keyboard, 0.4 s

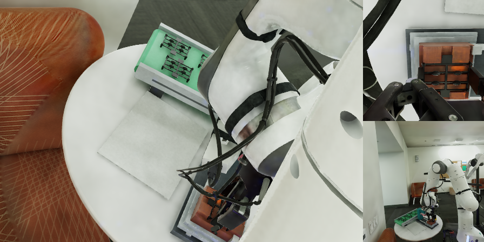R 355 639 436, -3 100 2, 35 -1 94, 62. Camera 702, 30 69 66, 92 -40 0

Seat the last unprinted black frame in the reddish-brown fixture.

> f1 z22
